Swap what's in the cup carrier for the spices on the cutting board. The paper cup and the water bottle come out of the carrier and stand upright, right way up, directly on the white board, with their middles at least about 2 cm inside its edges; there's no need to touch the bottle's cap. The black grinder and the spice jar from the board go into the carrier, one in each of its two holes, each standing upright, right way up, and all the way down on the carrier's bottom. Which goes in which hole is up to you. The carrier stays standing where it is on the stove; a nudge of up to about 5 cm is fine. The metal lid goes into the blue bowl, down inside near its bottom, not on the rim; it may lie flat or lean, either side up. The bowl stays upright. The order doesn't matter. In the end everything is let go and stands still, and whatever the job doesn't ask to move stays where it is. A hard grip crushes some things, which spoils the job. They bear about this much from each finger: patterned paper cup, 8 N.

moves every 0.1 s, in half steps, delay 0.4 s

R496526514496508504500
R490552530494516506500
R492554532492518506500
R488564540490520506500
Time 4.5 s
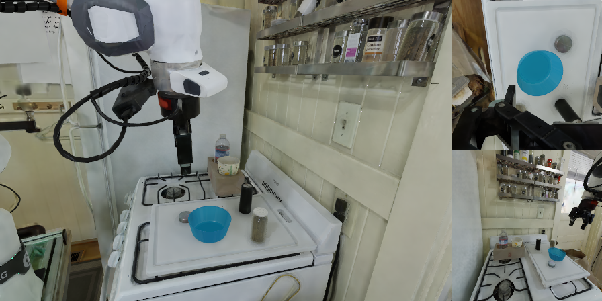C520 R479550370501597525478476595087e361467329

R484568544490524504500
R480574546490526504500
R472578546488528504500
R466578546488528504500
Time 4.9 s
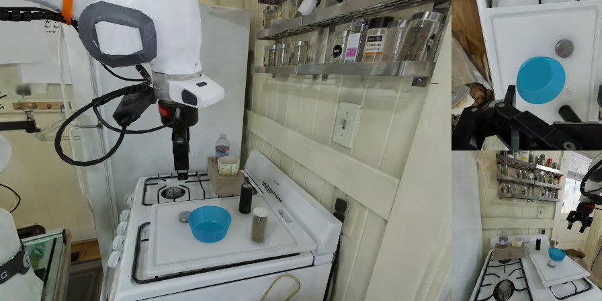C520 R477556373499598522484478596087e363467330

R464574546488528502500
R474574550488528502500
R484576556490528500500
R492576558490528500500
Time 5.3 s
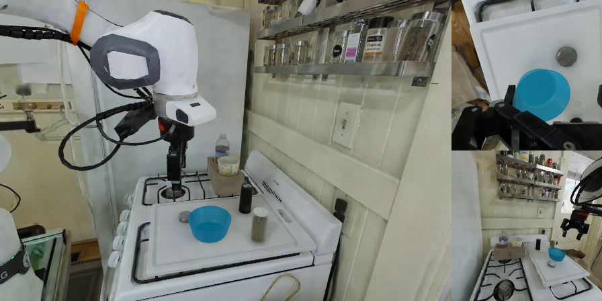C520 R473567379498599516496484599087e365466333

R510574562490530500500
R524572564488532500500
R536568564488532500500
R540566554488532500500
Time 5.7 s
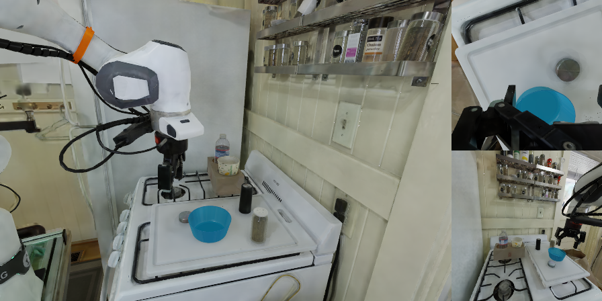C520 R468578386498599510509490599087e368465337

R540560542490528500500
R536554530492524498500
R532546522494520498500
R528534516494516498500
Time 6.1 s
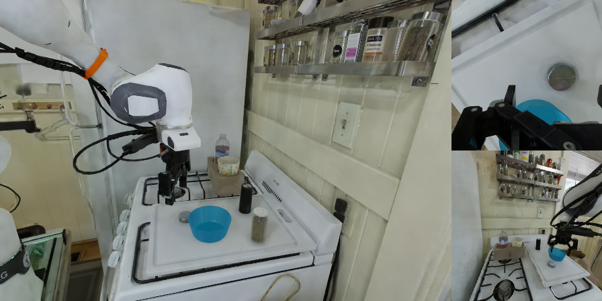C520 R469589395499600505523496597087e377464343

R524526512496512498481
R522520508498508496481
R518518504498504496484
R516518502498504496493
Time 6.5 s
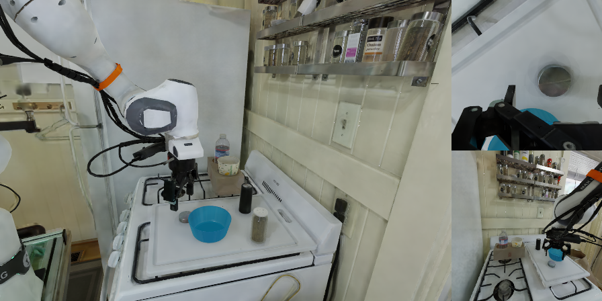C520 R471597399499600501534499594087e387464349

R514520502
R514520502
R512514500
R512508500
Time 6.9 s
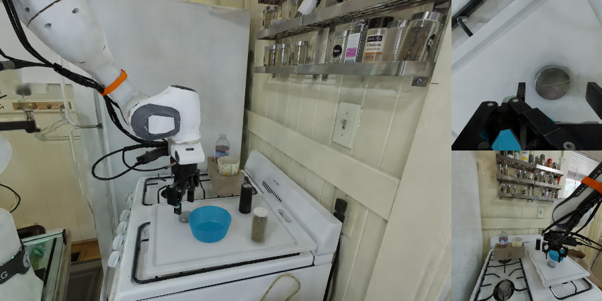C520 R472600400499600501537500593067e391464351

R512504500
R512500500
R510500500
R510500500
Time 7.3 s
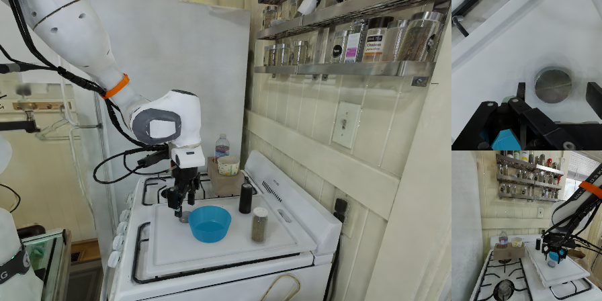C520 R473603401499600500537500593067e394465351

R508500500
R506500502
R504500502
hold
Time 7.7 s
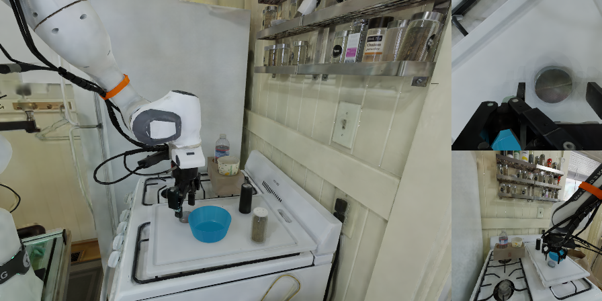C520 R473603400499600500538500593067e394465352

hold
hold
hold
hold
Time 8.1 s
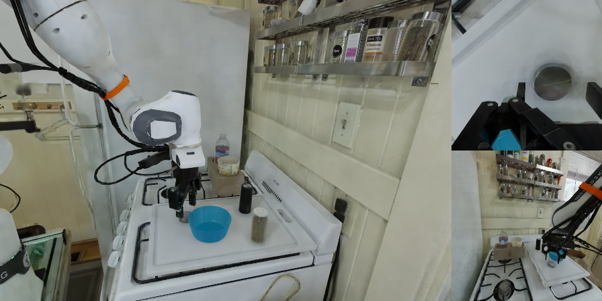C520 R474603401500600500538500592067e394465352

hold
R500510500
R502520500
R502526500
R500530500
R500526498
R500520498
R500510498500500500460
R498504498500500500460
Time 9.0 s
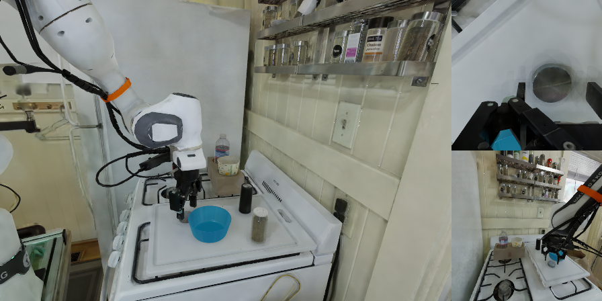C520 R474605401500600500538500592067e396465353

R498500498500500500460
R498498496500500500460
R496498496500500500460
R496498496500500500460
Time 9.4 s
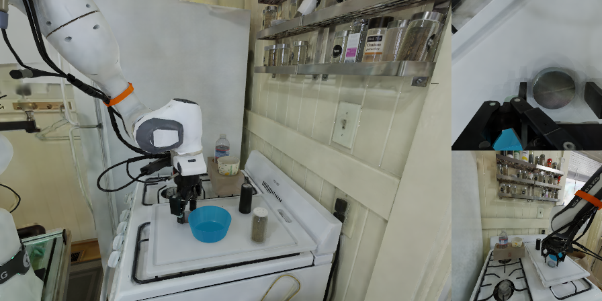C520 R474608401500600500538500592060e399466353

R490474500500500500460
R486452504500500500460
R482422506500486500490
R476398506500474502490
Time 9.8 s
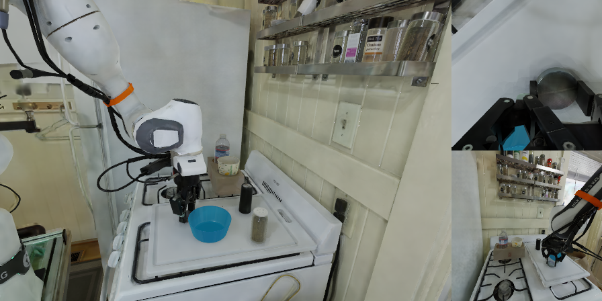C520 R474608401500600500538500592044e399466353

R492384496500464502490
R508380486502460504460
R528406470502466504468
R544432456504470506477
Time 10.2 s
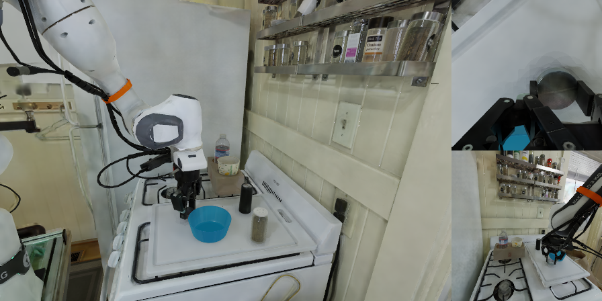C520 R475604402501600499536500593042e396465352

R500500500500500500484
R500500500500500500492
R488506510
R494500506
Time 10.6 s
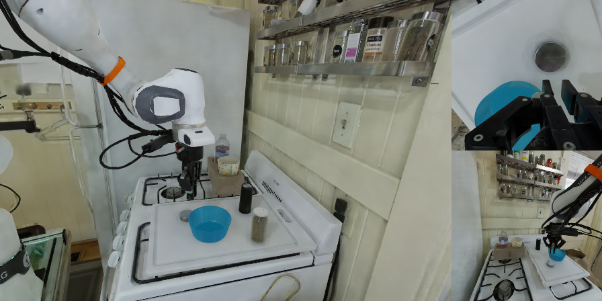C520 R479588400503600499520501598012e387464349

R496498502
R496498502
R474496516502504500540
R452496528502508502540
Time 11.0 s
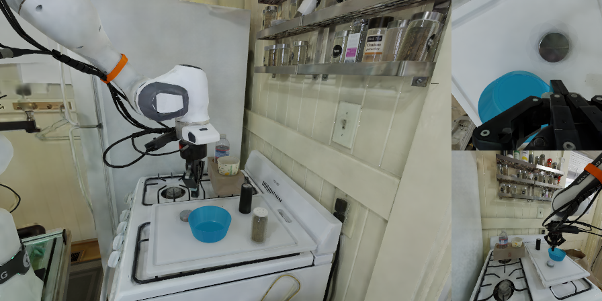C520 R481587399503600498519501598000e387464348

R448514528504514504540
R450530522504518504540
R464544510504522504540
R476552504506522504540
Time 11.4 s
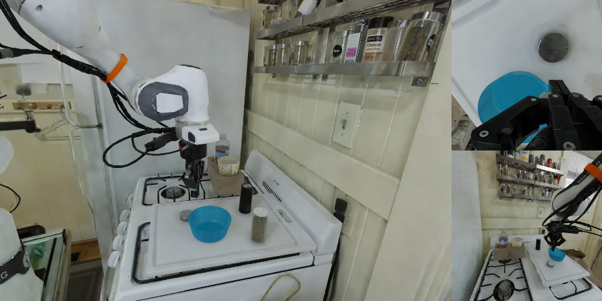C520 R480588399503600498520501598007e387464348

R484552504506520504531
R488548506506518506523
R490536506504514504514
R492528504504510504506
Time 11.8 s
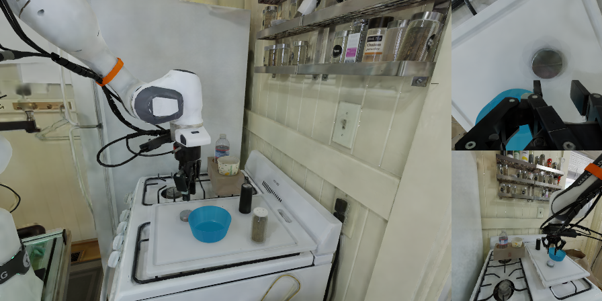C520 R476591402503600498528501596040e388464349

R492524504504506502500
R492522502504504502500
R492522502
R490524500
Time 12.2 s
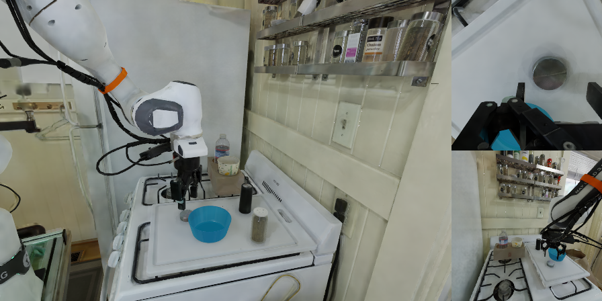C520 R475598402501600499535501594068e391464351

R492522500
R492518500
R492510500
R492506498
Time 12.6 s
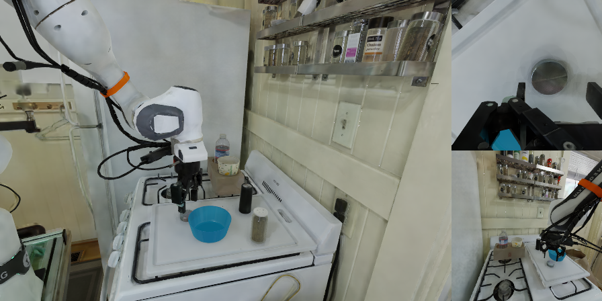C520 R475601403501600499536501593067e394465352

R492504498
R492502498
R492502498
R492502498
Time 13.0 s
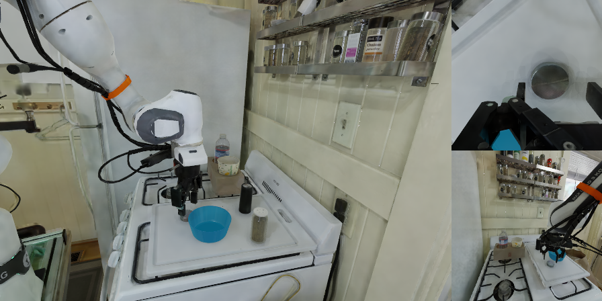C520 R475603403501600499536500593067e395465352

R494500500
R496498500
hold
hold
hold
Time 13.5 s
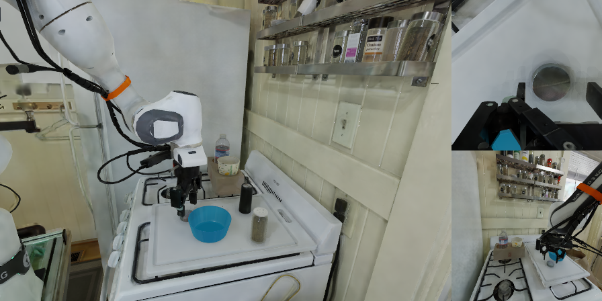C520 R474603403500600500537500593067e395465353

hold
hold
hold
hold
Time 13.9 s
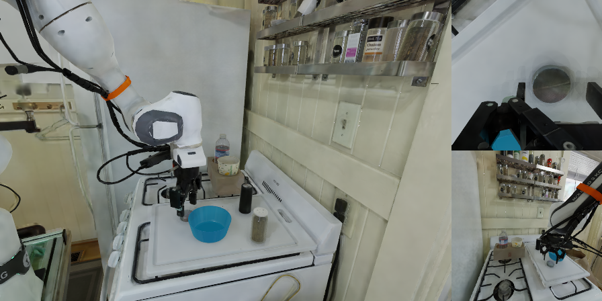C520 R474603403500600500538500593067e395465352

hold
hold
hold
hold
R500510500
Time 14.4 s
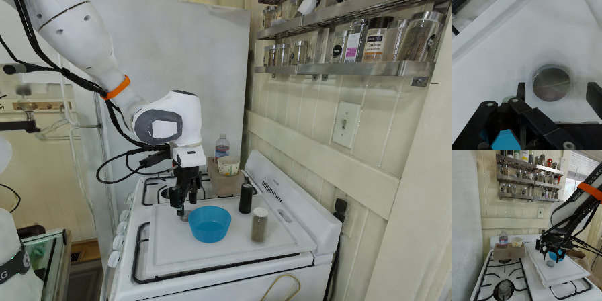C520 R474603403500600500538499593067e395465352

R502520500
R504526500
R506532502
R508530502
R508528502
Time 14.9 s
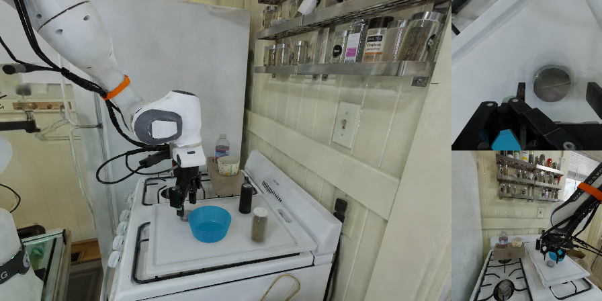C520 R474603403500600500537500593067e395465352

R510522502
R510518502
R508514500498500500460
R508512500498500500460
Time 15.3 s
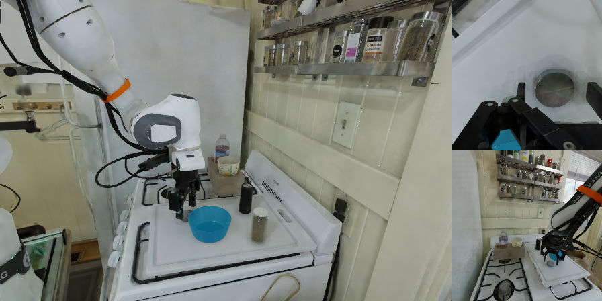C520 R473606402500600501537499593067e396465353

R508510498498500500460
R506510498498500500460
R506508498500500500460
R506508498500500500460
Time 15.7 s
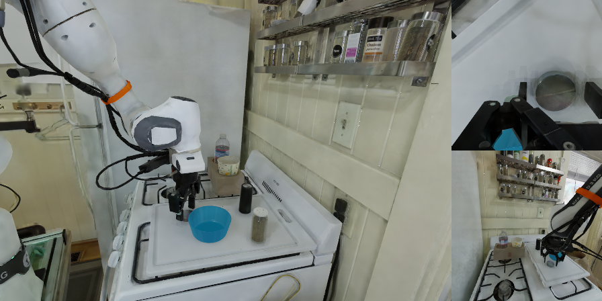C520 R473607402500600501537499593060e397466353

R502484502500500500460
R498462504500500500460
R494430506500486500490
R488402508498474500490
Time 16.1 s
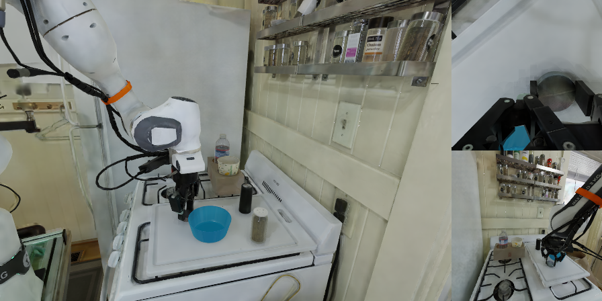C520 R473607402500600501537499593044e397466353

R500382498498466502490
R512374486498462502490
R534398466498468502490
R550426448498474504490
